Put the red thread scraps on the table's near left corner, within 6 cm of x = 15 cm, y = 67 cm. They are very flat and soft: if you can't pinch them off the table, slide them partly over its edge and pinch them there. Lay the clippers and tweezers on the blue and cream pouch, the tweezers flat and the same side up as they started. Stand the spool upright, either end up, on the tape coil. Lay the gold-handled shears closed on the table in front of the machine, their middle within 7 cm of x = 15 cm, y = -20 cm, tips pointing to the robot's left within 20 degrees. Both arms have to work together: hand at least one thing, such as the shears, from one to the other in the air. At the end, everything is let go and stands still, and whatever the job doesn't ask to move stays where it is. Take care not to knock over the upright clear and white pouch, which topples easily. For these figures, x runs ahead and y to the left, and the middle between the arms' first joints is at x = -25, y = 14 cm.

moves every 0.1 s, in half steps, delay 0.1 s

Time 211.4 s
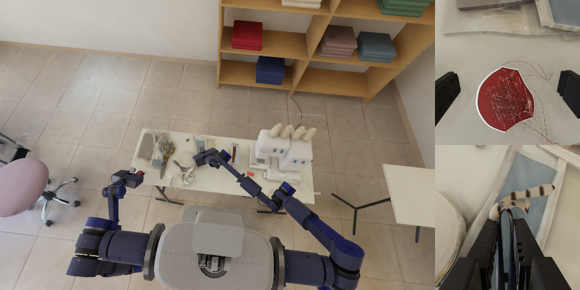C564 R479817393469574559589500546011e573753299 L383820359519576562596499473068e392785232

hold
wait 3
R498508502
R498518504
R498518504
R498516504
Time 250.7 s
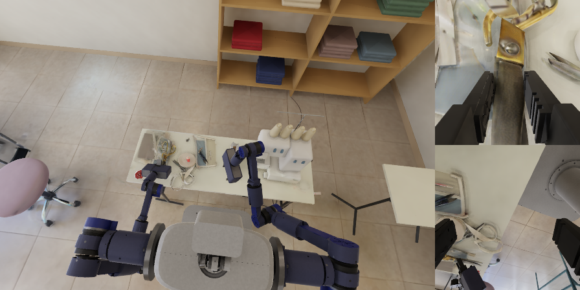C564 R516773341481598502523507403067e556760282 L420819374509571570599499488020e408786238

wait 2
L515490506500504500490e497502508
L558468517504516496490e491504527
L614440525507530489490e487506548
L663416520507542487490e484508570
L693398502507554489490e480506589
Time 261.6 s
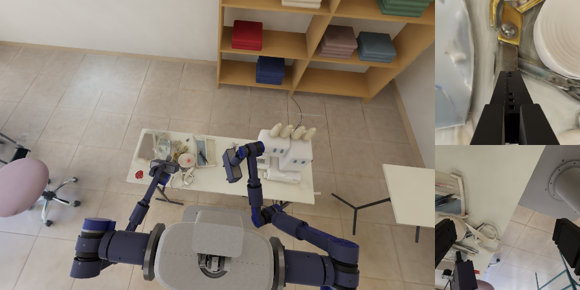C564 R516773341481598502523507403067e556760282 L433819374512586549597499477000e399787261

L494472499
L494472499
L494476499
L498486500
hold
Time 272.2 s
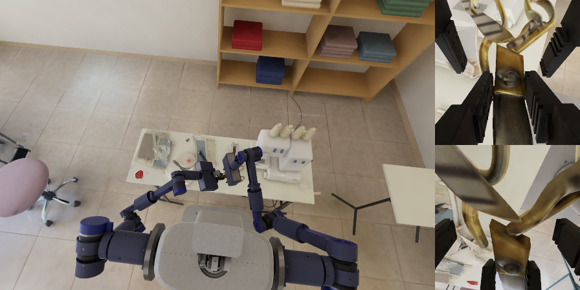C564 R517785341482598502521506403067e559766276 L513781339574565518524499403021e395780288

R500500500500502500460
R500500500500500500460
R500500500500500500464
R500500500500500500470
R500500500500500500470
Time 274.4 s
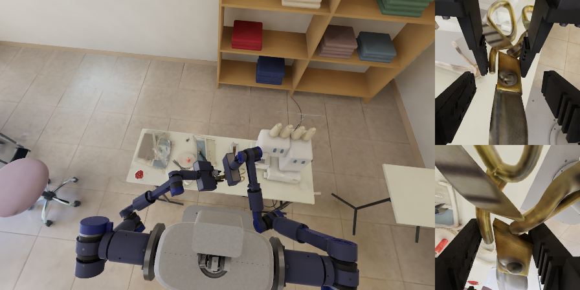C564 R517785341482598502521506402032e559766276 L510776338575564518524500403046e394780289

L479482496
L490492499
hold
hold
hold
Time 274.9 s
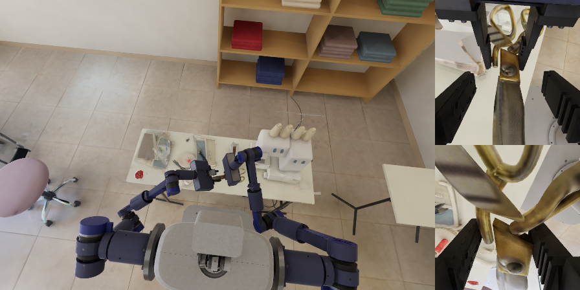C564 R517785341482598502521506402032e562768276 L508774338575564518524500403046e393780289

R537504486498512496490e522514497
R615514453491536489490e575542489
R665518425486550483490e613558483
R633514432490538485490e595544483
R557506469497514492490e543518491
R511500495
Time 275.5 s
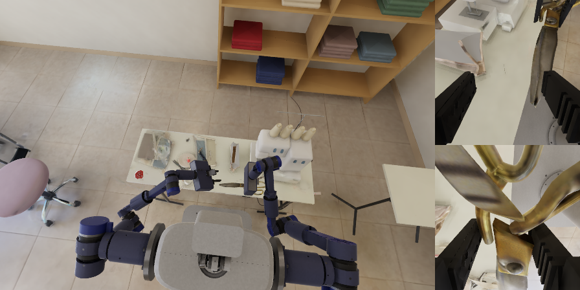C564 R545788328492600499491499400032e578776272 L508774338575564518524499403046e393780289

hold
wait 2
R519522506498500502490e517510490
R566576517499502506490e560530463
R629630521499508510490e611550429
R681650518503510510490e642548405
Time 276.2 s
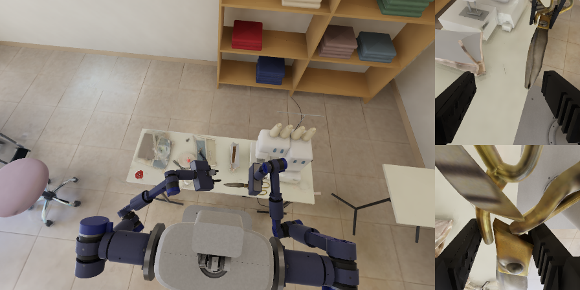C564 R558802332486599501490499401032e590780265 L508774338575564518524499403046e393780289

R709632510511512507490e649534398
R693594502514512500490e630514409
R627548498510508497490e582502442
R550516498e532498480
R510504499
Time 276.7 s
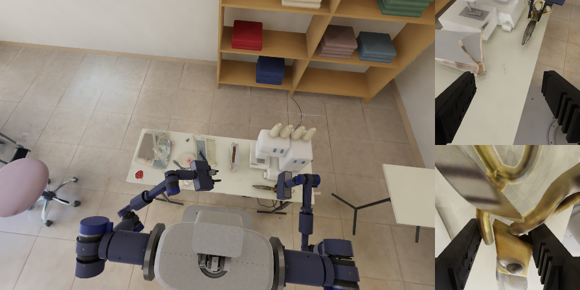C564 R597824333485598509482507402032e617786247 L508774338575564518524499403046e393780289

hold
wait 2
R500510502
R500522502
R500528500500498502490
R500520498
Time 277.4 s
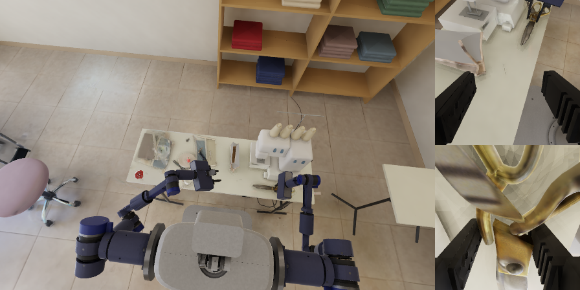C564 R597827334484598510483507402032e617786246 L508774338575564518524499403046e393780289

R500506498498500500518
R500500500498500500518
R500500502500500500513
hold
hold
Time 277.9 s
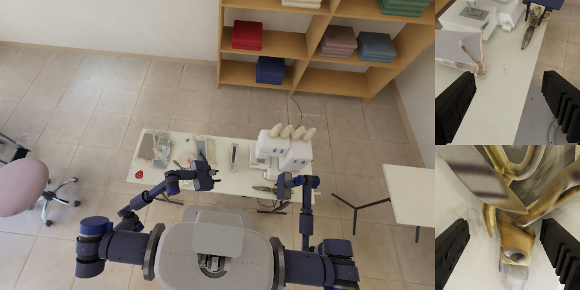C564 R597828333484598509483506402048e617786245 L508774338575564518524499403046e393780289

hold
R500488500
R500476500
R500472500
R500482500
R500482498
R499476492
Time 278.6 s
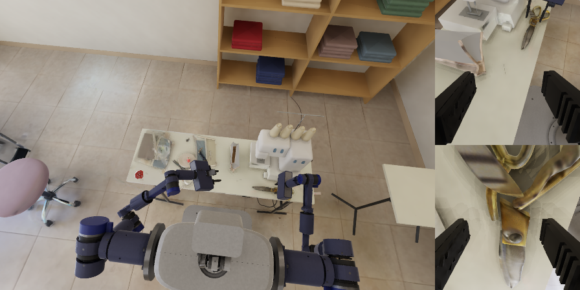C564 R596823333484598509484506402048e617786247 L508774338575564518524499403046e393780289

R499474490
R499474492
R499474492
R499474490
R499476490
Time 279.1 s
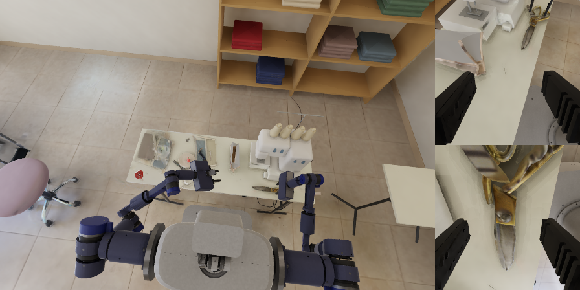C564 R596816330484598509483506402048e618786248 L508774338575564518524499403046e393780289

R502486496
R500496500
R500498500
Re510498499
hold
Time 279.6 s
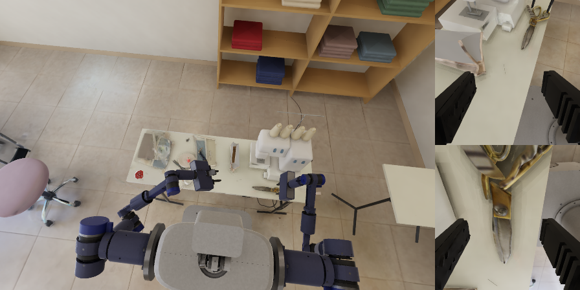C564 R596813330484598509483506402048e618785248 L508774338575564518524499403046e392780289

hold
hold
hold
L479512496500496502500e482504484
L428542484498486504500e433510441
L373570464495480509500e383506397
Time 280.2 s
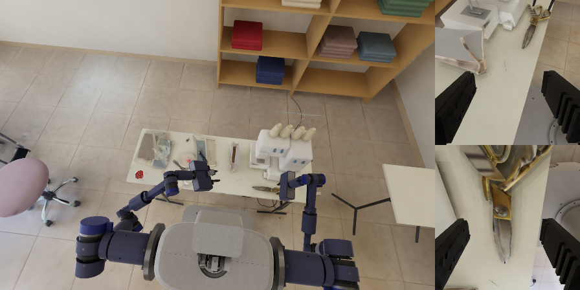C564 R596813329484598509483506402048e619785248 L501777337573564521528500404046e385779283

L349576445495480511500e361490375
L366558441497484510500e372474384
L412534454497490508500e417474425
L463514480e466488470
L493504495
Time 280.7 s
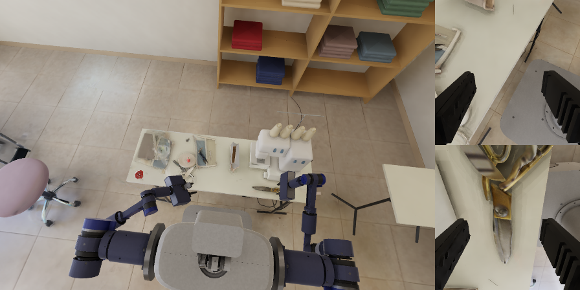C564 R596813329484598509483506402048e619785248 L473790325565571528540499408046e361777262

hold
hold
hold
hold
hold
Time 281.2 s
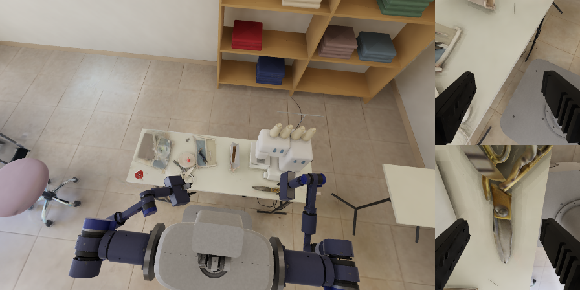C564 R596813329484598509483506402048e619785248 L473790325565571528540499408046e360777261

hold
hold
hold
hold
hold
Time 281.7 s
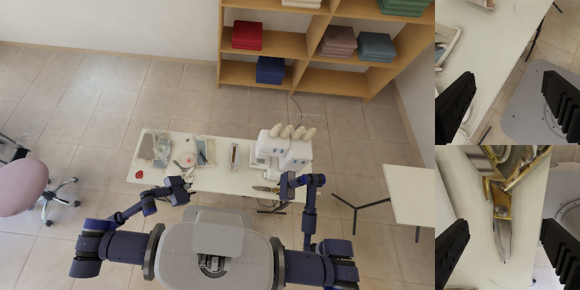C564 R596813330484598509483506402048e619785248 L473790325565571528540499408046e360777261

hold
hold
hold
hold
hold
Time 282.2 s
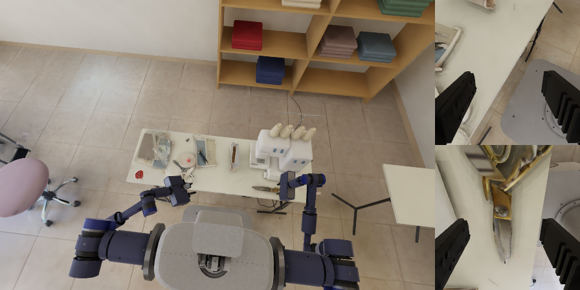C564 R596813330484598509483506402048e619785248 L473790325565571528540499408046e360777261

done
